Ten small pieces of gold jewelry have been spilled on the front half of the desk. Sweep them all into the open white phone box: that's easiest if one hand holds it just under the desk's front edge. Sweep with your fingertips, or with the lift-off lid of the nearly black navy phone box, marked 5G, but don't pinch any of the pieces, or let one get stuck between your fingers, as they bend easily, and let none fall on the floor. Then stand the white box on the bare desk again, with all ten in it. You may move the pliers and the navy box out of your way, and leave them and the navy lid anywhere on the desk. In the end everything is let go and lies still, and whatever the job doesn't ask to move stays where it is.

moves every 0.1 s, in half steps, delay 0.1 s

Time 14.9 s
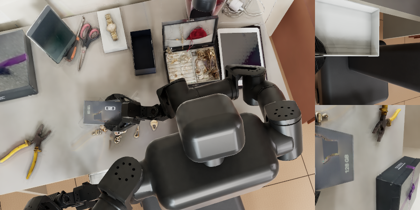C575 R448866333411545509503485599087e584833349 L457882263560578514522500402002e435771206

R500508432496492499500
R500510439497488497500
R500510443495484496500
R501510458497486497500
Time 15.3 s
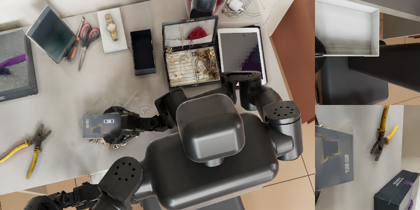C575 R448866321411546501495488599087e582835347 L457882263560578514522500402002e435771206

R500508468496488499500
R501510471496486499500
R501508479499488497500
R501508485499492497500
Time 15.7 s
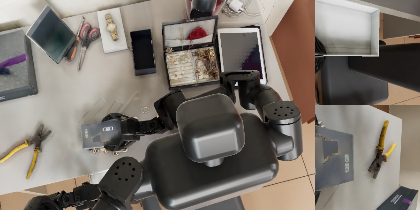C575 R447866315411546492487490599087e581834347 L457882263560578514522500402002e435771206

R500508487499494497500
R501508490499494497500
R502508488499494497500
R503508492
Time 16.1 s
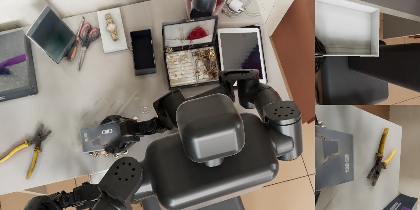C575 R447866312412546488482491598087e580834348 L457882263560578514522500402002e435771206

R503506492499496497500
R503504492
R501504496
R501506498
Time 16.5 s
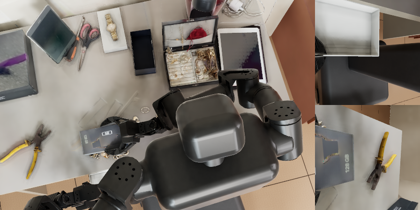C575 R447866311412546487481492598087e580834348 L457882263560578514522500402002e436771206

R502506501
R502506501
R501504503
R501504503
R501504503
R501504503
R501504503
R502504501
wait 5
R501504496 L510500501
R503504492 L520500504
R504504480 L525500506
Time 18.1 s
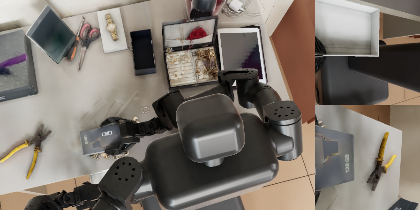C575 R447867311412546487481492598087e579834348 L459882264560579514522500402002e436771205

R508506469 L527498509
R513508454496496499500 L517498506
R516508446494494498500 L509498503
R515506448494494498500 L504498501
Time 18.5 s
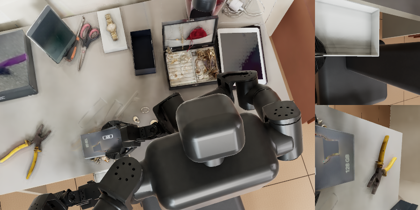C575 R449868305412546486481492598087e580835346 L461882264560579513522500402002e436771205

R512502453496496501500 L503498503
R510500459e504516480 L503498503
R510500459496496499500 L504498501
R511500461496496499500 L504498501
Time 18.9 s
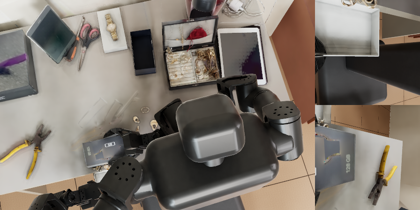C575 R451868299413547484479493598088e580837344 L461882264560579513522500402002e436771205

R510500465 L504498501
R511476491 L503498503
R513452519500498500500 L503498503
R503450528
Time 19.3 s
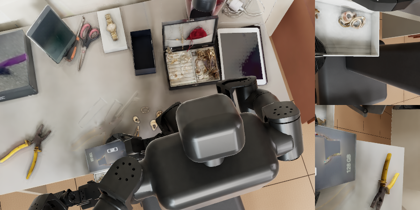C575 R454866297414549483477495597088e581837343 L461882264560579513522500402002e436771205

R502460537502502507500e516496508
R512474546503504505500e528496510
R517476556501506503500
R516474552501502504500
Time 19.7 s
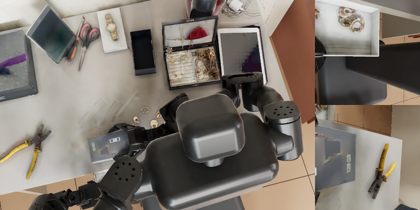C575 R456862306413548486480492598088e586835347 L461882264560579513522500402002e437771205

R517478556503502505500 L516498503
R521480556503504505500 L530498504
R523480552 L544498506
R524482553501502504500 L550498508e499488504
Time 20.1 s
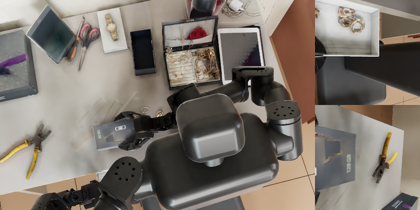C575 R461862317413548488482491598088e594832351 L466882265560579514522500403002e437771205

R524484554 L554498510e494488506
R524484554503502503500 L554498510
R524484554e539490503 L554498510
R523482552503502505500e540490499 L554498510
